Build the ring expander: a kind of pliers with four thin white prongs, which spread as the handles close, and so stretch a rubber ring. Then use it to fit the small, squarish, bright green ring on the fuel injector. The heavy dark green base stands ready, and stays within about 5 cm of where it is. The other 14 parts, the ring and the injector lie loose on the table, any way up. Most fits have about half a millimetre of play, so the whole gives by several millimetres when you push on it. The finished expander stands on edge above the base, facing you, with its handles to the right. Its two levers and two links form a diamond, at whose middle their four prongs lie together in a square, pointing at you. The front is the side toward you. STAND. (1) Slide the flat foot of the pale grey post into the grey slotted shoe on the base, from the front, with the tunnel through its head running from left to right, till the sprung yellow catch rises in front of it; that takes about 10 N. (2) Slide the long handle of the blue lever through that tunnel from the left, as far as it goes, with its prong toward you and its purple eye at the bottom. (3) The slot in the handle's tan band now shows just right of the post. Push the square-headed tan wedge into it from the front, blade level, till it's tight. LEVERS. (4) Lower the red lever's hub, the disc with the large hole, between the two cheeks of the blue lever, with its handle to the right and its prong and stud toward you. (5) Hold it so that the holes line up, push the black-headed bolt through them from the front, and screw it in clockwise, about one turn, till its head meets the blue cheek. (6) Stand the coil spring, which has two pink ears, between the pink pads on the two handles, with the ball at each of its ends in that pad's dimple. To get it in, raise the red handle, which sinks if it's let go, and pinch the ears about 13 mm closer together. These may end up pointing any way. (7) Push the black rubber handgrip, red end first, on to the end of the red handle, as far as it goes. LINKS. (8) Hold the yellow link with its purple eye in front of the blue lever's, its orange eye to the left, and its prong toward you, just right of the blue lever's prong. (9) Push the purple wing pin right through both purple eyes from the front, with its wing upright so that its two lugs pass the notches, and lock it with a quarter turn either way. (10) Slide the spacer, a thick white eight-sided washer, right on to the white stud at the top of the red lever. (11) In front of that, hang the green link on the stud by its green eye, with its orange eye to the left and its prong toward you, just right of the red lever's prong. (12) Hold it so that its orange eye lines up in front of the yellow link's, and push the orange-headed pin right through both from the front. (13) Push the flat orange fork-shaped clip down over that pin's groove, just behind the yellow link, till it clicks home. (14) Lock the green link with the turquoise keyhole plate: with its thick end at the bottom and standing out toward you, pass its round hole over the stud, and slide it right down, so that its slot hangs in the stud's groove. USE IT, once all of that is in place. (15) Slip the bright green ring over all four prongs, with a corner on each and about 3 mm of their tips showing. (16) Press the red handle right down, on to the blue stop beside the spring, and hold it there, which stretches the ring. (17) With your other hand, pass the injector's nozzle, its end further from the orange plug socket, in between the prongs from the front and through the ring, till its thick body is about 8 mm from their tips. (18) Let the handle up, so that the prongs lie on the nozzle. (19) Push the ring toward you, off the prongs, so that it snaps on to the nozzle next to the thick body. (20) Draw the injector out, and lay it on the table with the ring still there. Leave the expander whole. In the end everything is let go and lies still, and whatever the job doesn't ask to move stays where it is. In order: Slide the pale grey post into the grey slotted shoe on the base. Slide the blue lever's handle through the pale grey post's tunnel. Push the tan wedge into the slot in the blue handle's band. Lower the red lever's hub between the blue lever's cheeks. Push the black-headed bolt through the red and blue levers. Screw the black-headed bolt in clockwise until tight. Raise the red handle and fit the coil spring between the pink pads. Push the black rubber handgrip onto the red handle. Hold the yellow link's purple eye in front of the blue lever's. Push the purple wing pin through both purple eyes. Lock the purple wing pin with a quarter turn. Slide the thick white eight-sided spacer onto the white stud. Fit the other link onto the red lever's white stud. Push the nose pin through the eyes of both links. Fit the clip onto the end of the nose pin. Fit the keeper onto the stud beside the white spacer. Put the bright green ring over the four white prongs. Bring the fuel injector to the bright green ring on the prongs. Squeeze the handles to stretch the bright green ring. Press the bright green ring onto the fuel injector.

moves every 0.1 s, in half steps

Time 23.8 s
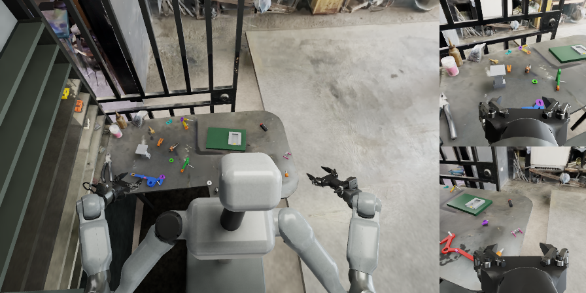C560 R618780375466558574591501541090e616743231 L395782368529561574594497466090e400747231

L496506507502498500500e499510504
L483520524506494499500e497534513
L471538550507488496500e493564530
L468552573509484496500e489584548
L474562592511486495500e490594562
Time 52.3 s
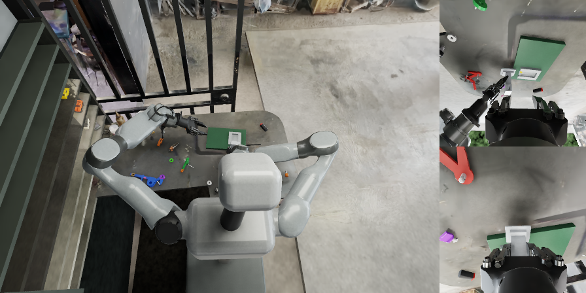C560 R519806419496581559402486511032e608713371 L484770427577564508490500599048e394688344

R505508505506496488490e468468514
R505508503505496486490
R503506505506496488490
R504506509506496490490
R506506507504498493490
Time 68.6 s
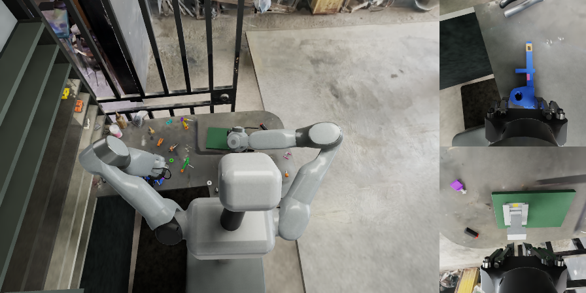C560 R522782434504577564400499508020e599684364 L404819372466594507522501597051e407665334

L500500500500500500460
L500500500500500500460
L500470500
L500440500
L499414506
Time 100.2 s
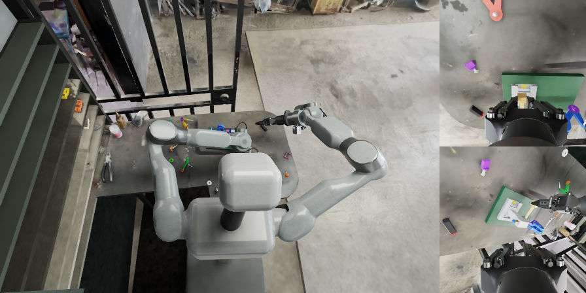C560 R549772439429564530431445453020e626683337 L524795424504588547400501507019e439700377

L511506502
L513506501500502500490
L511506502e501520506
L509508502e499522506
L508508500500502500490
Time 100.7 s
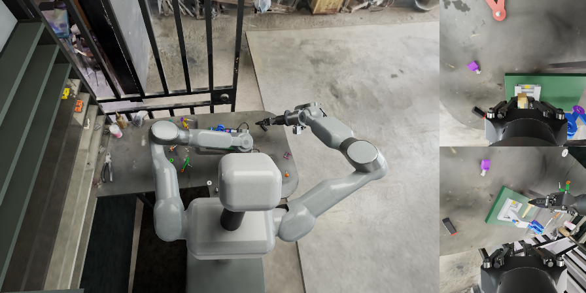C560 R549772439429564530431445453020e626683337 L527796424504588547400501508019e441703378

L509504502
L511506502
L509508502500502500490
L509506502
L509508502
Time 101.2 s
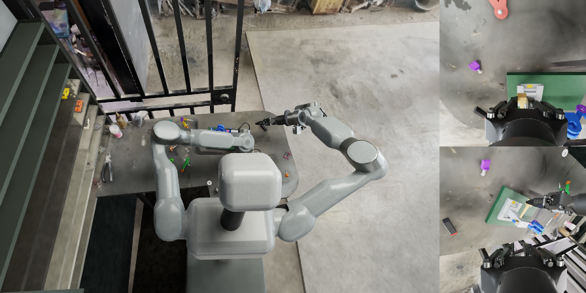C560 R549772439429564530431445453020e626683337 L529797425505588547400501509019e442704379

L506506501e499518504
L504504499e495518503
L502502500
L500502502
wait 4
L497502503501502498490
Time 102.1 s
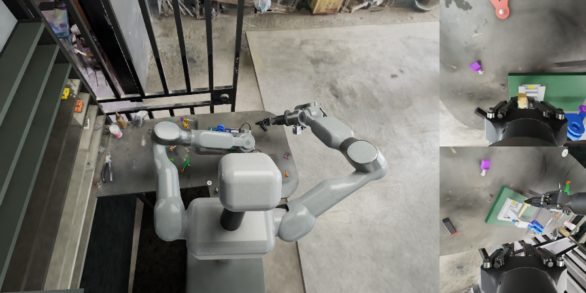C560 R549772439429564530431445453020e626683337 L529797425505588548400501509019e442706379

L494502508503502495490
L496504509
L501504512
L502502518
L501500520
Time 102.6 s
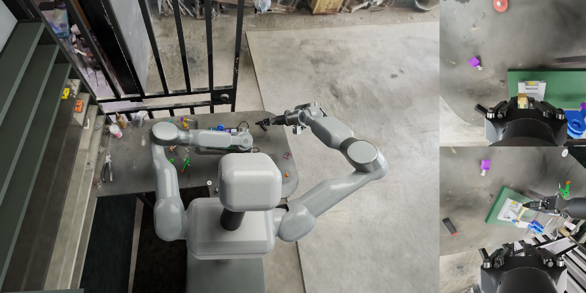C560 R549772439429564530431445453020e626683337 L529797428508587548401503510019e440707379

L501500520e499516504
L499500521e499520504
L498502519
L500502516
L500502516
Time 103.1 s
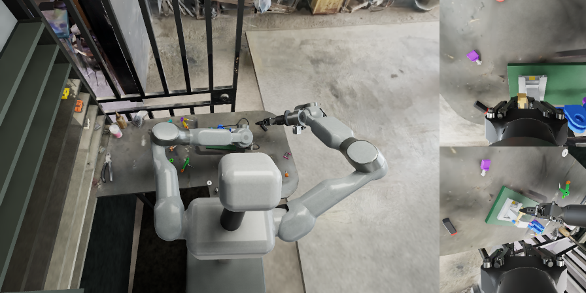C560 R549772439429564530431445453020e626683337 L530797433508587548401503510019e440709380

L499500515
L499500513
L499500513
L498500511e497516503
L496498511502500501490e497516503
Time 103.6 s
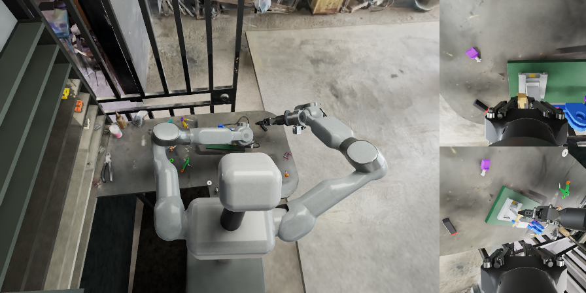C560 R549772439429564530431445453020e626683337 L530797434507587548401502511019e441711380

L495496514504498499490
L495494515
L494492518
L492490520506498501490
L493490522506496499490
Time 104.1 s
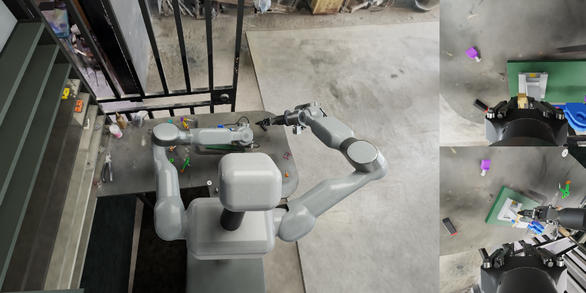C560 R549772439429564530431445453020e626683337 L530798435508587548401503511019e440712380

L491488525506496499490
L492486527506496501490
L490484527508496500490
L490484527508496500490e494504499
L492486527506496501490e494504499
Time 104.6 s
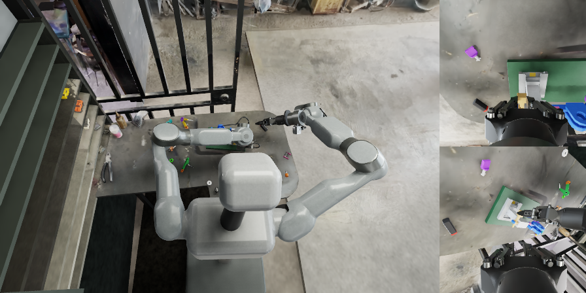C560 R549772439429564530431445453020e626683337 L530798435507587549401502511019e441712380

L491486525506496499490
L489484525506496499490
L489484525506496499490
L491486525506496499490
L491486525506496501490
L489484525506496501490
L493490516504498499490
L499498504502500500490
L500500502
L499498504500500500514
L499498504500500500512
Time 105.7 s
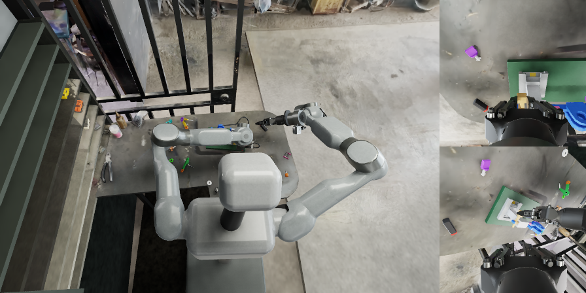C560 R549772439429564530431445453020e626683337 L530798435508587549401503511024e440713380

L499498504500498500509
hold
hold
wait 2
L499480488
L497460478
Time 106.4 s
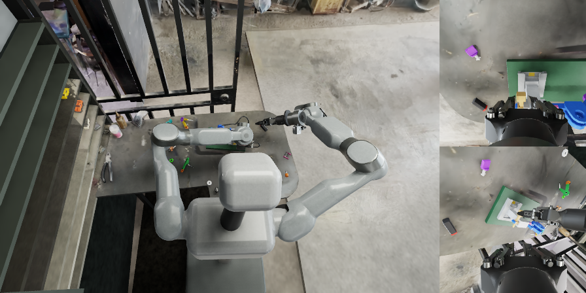C560 R549772439429564530431445453020e626683337 L530795434507587549400503510030e440712380

L498442474
L498438474
L498436482
L498434492e494446485
L500436498e498440482
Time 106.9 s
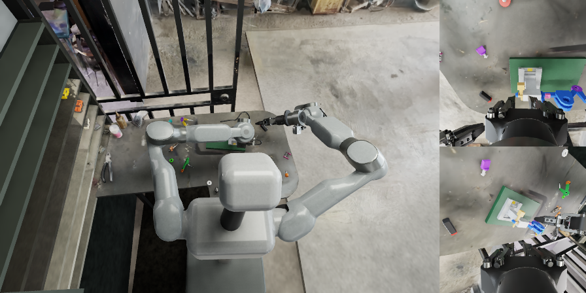C560 R549772439429564530431445453020e626683337 L529780429507587549400503509030e438703377

L499436502
L500460500
L500476502
L499492502e502476491
L499496502e502478491
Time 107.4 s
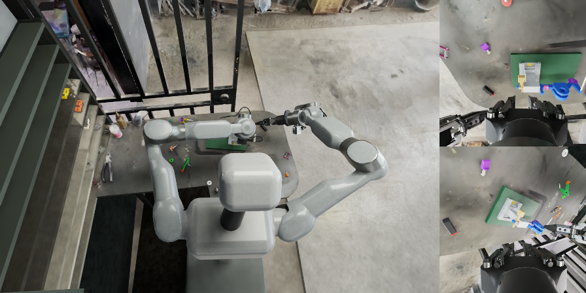C560 R549772439429564530431445453020e626683337 L529773429508587549401503510030e438696375

L497498505
hold
hold
L499508496498500499500e498502500
L496528484487494497500e497512505
L491558469472488494500e496528511
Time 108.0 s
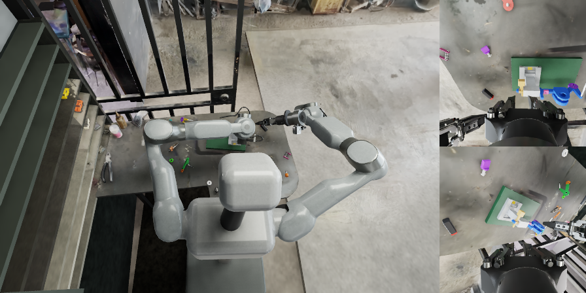C560 R549772439429564530431445453020e626683337 L529777427508590543400505507030e438697375

L489582453459482493500e495544515
L490596439451478491500e493554516
L495600425444474488500e492562516
L500598414439472485500e491570514
L507588408437470486500e491574512
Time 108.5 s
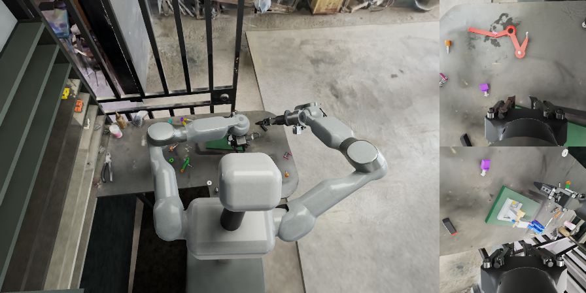C560 R549772439429564530431445453020e626683337 L529798408512599502402513485030e437709379

L513574407435470486500e492574510
L520558411437472486500e493572506
L521542423443472487500e493568504
L522530435450476487500e494562499
L520520452456480490500e496552499
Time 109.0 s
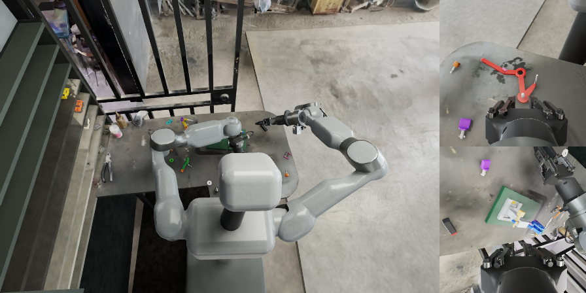C560 R549772439429564530431445453020e626683337 L536811384532582453412508453030e435727380

L515514468468484493500e498540499
L508508484483490498500e498524499
L501504494494496499500e498510499
hold
hold
